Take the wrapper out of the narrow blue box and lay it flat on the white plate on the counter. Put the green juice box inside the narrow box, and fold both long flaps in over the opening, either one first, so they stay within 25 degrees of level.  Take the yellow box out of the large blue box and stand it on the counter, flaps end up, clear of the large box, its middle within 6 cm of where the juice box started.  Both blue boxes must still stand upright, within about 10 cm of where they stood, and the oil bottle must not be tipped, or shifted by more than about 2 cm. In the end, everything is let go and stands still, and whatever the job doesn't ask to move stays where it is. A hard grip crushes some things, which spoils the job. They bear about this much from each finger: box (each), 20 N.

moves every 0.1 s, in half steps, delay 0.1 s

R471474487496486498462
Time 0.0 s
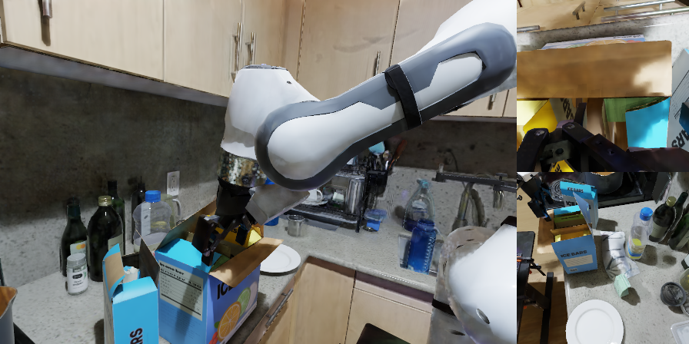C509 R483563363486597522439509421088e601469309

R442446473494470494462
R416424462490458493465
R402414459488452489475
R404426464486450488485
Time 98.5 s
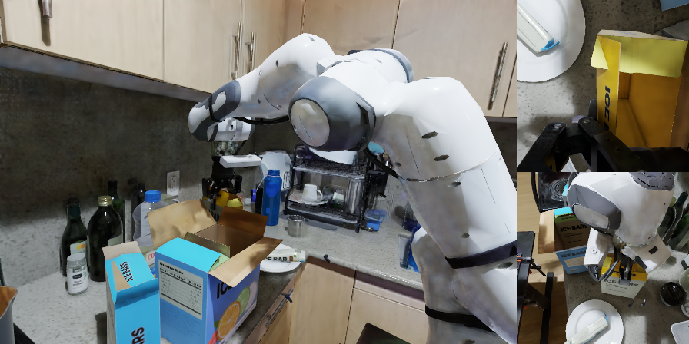C509 R472567449503600500424502435068e531484346

R516532520503510504500
R516524520503508504500
R517522518503508504500
R516524520503508504500
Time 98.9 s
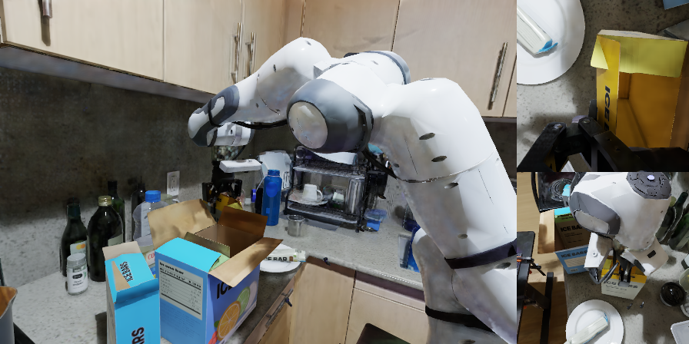C509 R472570450503600500424502435068e530485346

R517526518501508503500
R516524517501508503500
R516520520503508504500
R516514520503508504500
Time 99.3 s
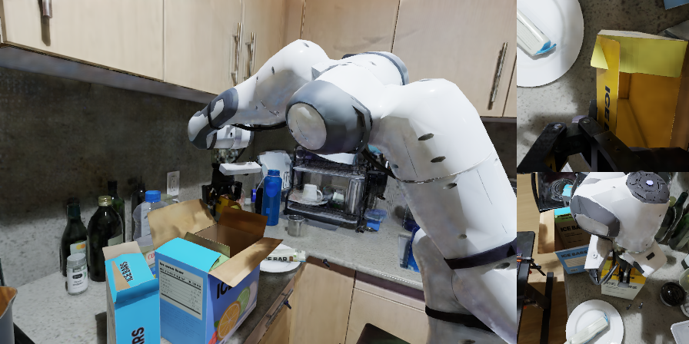C509 R472573450503600500424502436068e529485346

R516510520503508504500
R516508517503506504500
R516508517503506504500
R515508515501506503500
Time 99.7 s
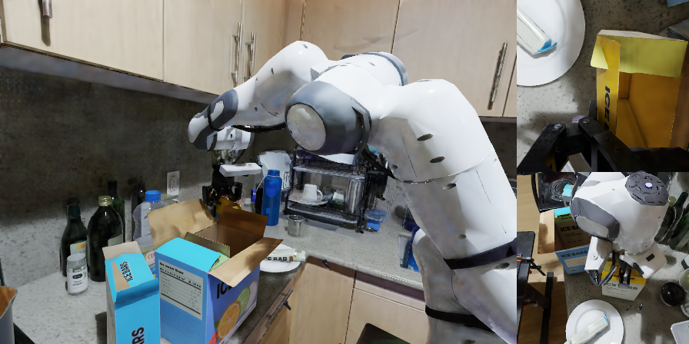C509 R472573451502600501423503436068e529486347

R510504507
R505502503
R504502500
R504502497
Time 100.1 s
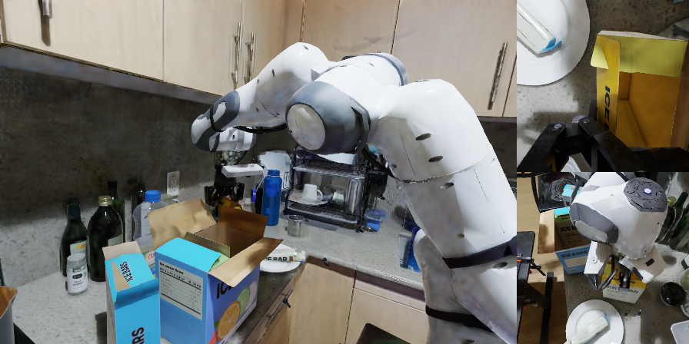C509 R473574452502600502422502437068e530486347

R504502497
R503502495
R503502495
R503502495
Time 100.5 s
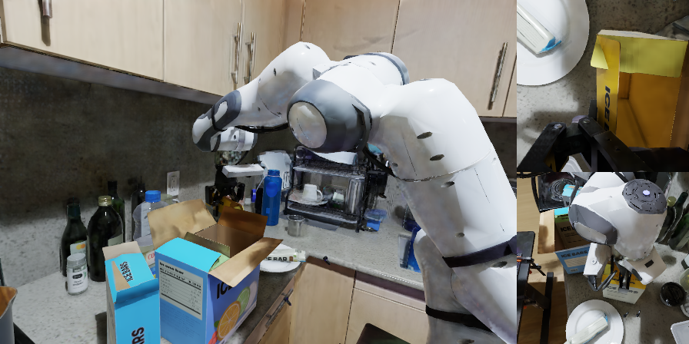C509 R474574453501600502422502438068e530485348

R503502495
R503502495
R503502495499500497516
R503502495499500497516
R502502496499500497513
